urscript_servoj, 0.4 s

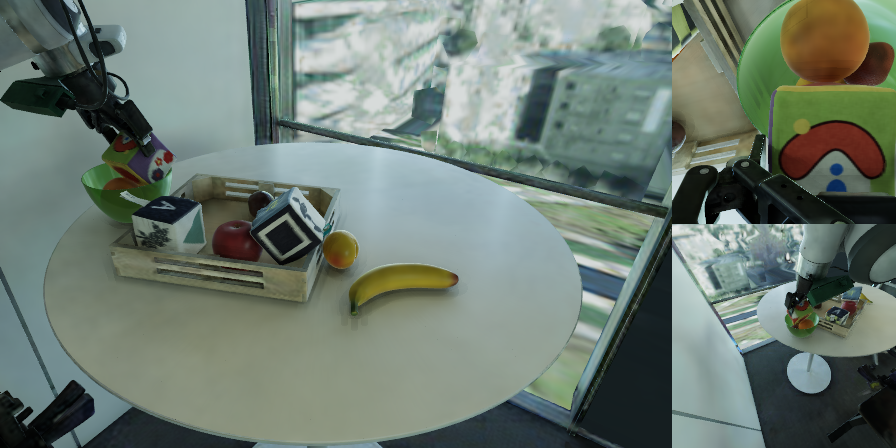R joints 14 17 15 -124 -40 154 59, 561 294 124, 38 -3 -93, -6 100 -6, 88. Camera 166 -416 398, 72 48 -50, 57 -82 3
servoj([0.2446, 0.2953, 0.2624, -2.1666, -0.6923, 2.6911, 1.0360])
rq_move(0)

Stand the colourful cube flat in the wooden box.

servoj([0.2468, 0.3058, 0.2614, -2.1569, -0.6938, 2.6944, 1.0387])
